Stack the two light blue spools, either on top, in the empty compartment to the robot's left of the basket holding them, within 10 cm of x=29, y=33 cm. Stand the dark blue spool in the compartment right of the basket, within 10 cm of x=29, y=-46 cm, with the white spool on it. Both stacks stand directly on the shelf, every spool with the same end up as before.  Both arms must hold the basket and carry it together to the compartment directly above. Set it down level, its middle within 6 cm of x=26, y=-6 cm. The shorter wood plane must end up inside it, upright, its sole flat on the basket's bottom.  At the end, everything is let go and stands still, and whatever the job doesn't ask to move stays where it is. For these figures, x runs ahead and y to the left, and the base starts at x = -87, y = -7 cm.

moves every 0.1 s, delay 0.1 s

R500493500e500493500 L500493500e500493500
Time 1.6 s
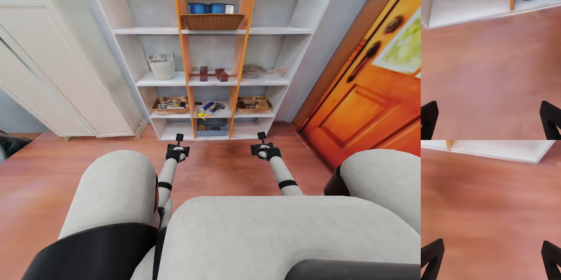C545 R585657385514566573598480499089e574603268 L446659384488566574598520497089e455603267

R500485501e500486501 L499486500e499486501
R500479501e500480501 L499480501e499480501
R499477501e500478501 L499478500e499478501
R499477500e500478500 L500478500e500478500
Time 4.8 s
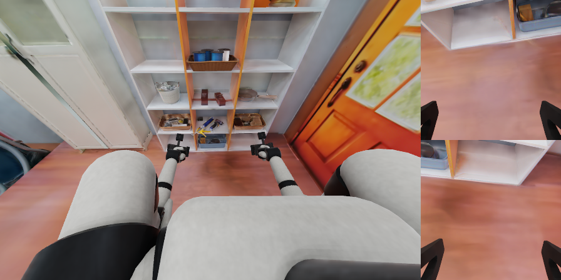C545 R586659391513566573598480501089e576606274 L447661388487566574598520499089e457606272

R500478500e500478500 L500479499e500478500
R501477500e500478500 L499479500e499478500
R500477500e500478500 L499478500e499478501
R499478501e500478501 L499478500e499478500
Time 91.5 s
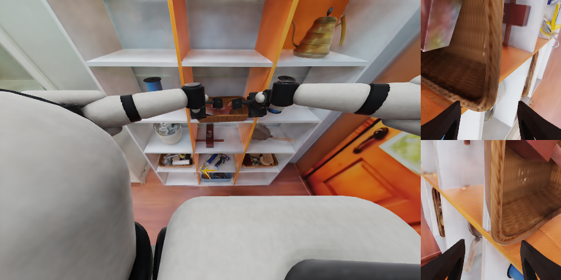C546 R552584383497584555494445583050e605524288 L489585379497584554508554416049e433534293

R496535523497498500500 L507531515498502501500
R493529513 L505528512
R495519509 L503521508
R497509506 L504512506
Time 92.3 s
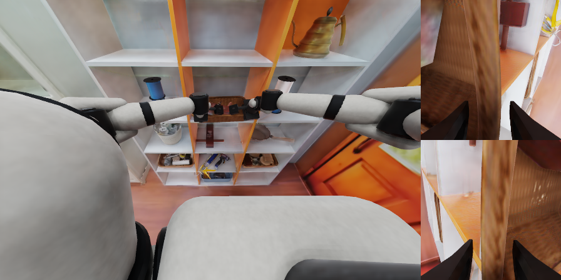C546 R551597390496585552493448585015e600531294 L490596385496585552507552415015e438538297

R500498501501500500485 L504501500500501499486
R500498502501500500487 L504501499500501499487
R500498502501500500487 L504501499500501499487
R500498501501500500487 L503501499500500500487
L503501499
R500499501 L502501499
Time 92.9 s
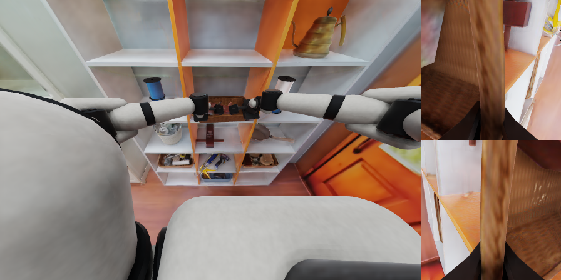C546 R551597390496585552493448585014e600531294 L490596385496585552507553415014e438539297

L502500499
L502500499
L502500499
L502499500
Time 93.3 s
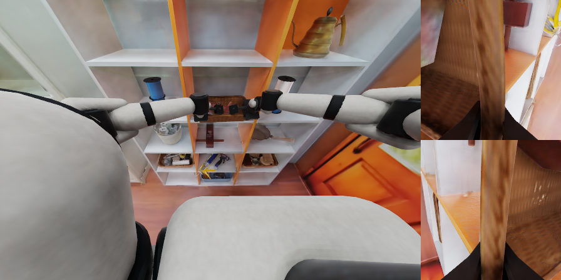C546 R551597391496585552493447585014e600531294 L490596386496585553507553415014e438539297

L502499500
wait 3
R499491491500502500490 L500492495500503500490
R498484481500504500490 L499484490500505500490
R495475475500504501490 L497479484499506500490
R494468476502504501490 L495472485500505500490
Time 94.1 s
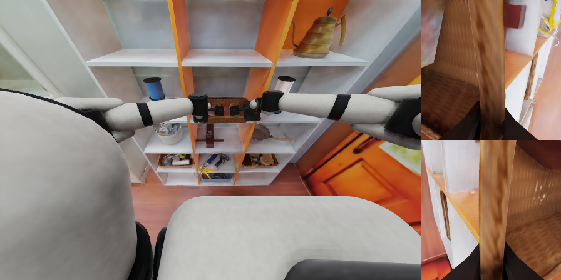C546 R552595383499587550498450587013e602528292 L490595381499586551503551414014e435536295

R496460477503502500490 L496465481501503500490
R496458475 L497464475
R496460470 L497466467
R497464464 L497470463
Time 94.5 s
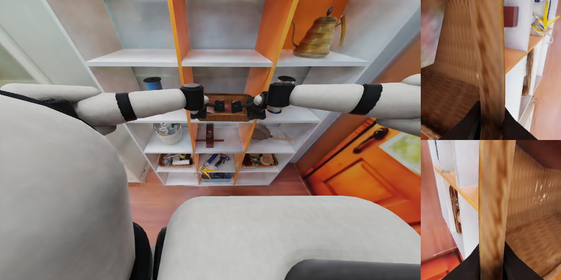C546 R552583372501586551500449586013e606520285 L490582371501585552500552415014e430528288

R497470457 L497475455
R497473453 L496477451
R496473452 L496477450
R497472453503499500490 L497477451
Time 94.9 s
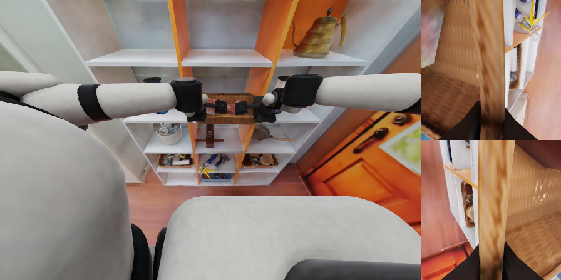C546 R552575352500587550500450587013e610512273 L490574351501586551500551414014e426518279

R497467458503499500490 L497474456e501449461
R497463462503499500490e496463456 L497468461
R497453474505499499490e490460453 L498457473503500500490
R498445484506499499490 L498451481504500500490
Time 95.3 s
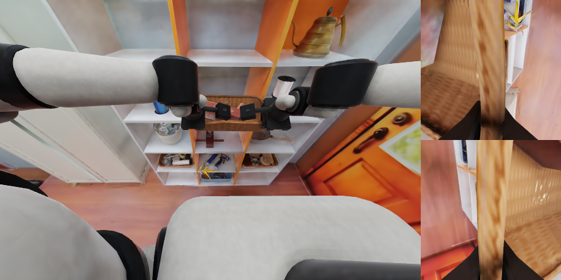C546 R552568336500588548501453588013e612504261 L490567336500587549500549413014e426505267

R498438493506498499490 L498444490504500500490
R498439494503498500490 L499442493
R498433500504499500490e489481469 L499438498e511477463
R498431503504499499490e487481474 L499436501e513478466
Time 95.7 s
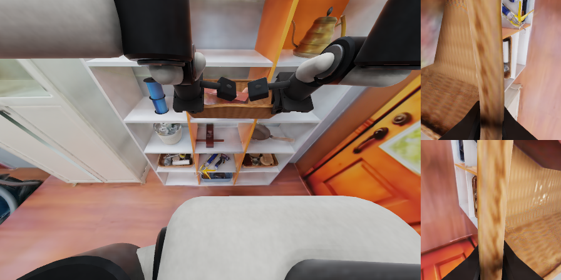C546 R552547332500587549501451587013e609495247 L490547331500586550500550414014e428494253

R498431502504499499490 L499435500
R498433502504499499490 L499438501
R499442506504499499490 L499447505
R499452509503499499490 L499457508
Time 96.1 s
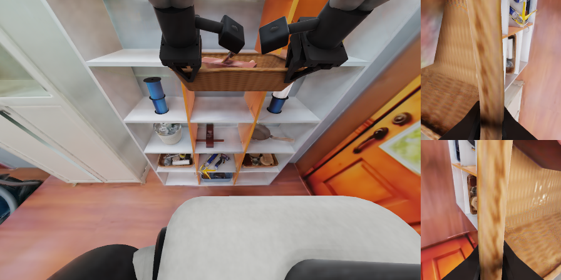C546 R551525332499587550500450587013e605490241 L490524331500586551500551414014e432488244

R499464515 L500470514
R499470521503500499490 L500475520
R499480530 L500484530
R499488537 L500490536
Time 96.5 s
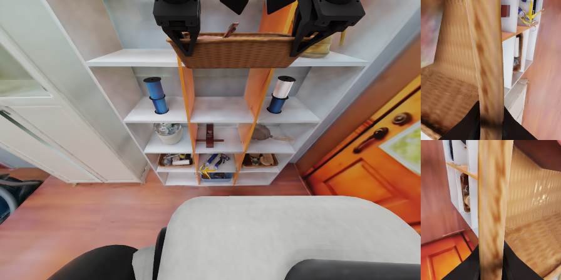C546 R551513339499586551500449586013e602487246 L489513338500586552500552414014e435485248

R499494542 L500496540
R499496543 L500498541
R499495546 L500498544
R499495548 L500499547
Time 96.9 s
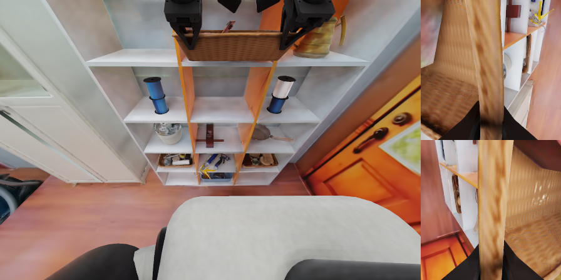C546 R551513355500586551500449586013e599487259 L489513354500586551500551414014e439486260

R499497549 L500500548
R499498549 L500501548
R499498550 L499501548
R498497550 L499500548
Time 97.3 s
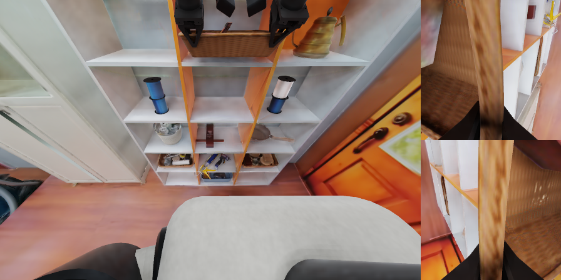C546 R551515377500586551500449586013e592490275 L490515377500586552500552414014e446489276

R498497548 L499501547
R499498546 L500501545
R499499536 L500502535
R498500528 L500503527
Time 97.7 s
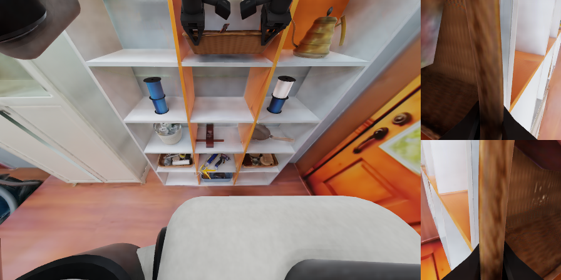C546 R551516395500586551499449586013e585494287 L489516395500586552500552414014e453494288

R498505517 L499508516
R498510510 L499513509
R499513505 L498515504
R499513502 L498516501
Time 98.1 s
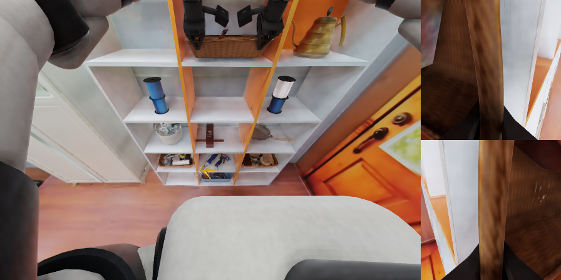C546 R551522400500586551499449586013e582497292 L490522399500586551500551414014e456497292

R498505500 L498507499
R498501499 L497503499
R498500499 L498501499
R498500499 L498501499
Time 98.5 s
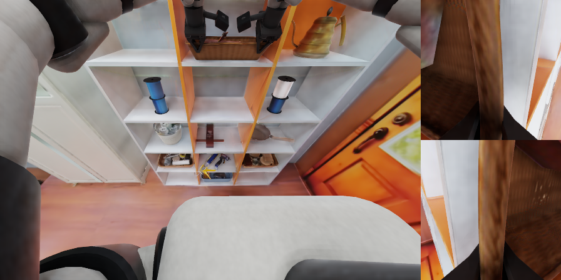C546 R551523401500585552499448585013e583498292 L490522399500585553500553415014e455497292

R498500499 L497501499
R498500499 L498501499
R498501499 L498501499
R498501500 L498501500
R498500500 L498501500
L498501500
R498499500
hold
R499500500500500500533 L499501500500500500532
